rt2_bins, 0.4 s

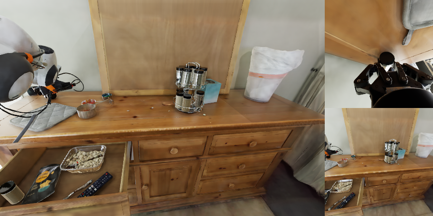R 793 414 19, 31 50 -81, -85 52 0, 43. Camera 98 -328 369, 88 5 -48, 8 -100 5

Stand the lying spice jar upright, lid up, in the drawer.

0 128 128 167 129 127 128 248
